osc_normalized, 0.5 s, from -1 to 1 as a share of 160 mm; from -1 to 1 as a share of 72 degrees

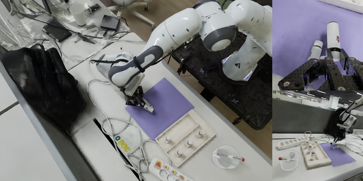R 562 -202 72, -22 66 -72, 95 33 1, 20. Camera 847 67 1041, -29 -33 -90, -76 65 1

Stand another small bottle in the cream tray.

[0.004, 0.000, 0.001, 0.000, 0.000, 0.000, 0.99]
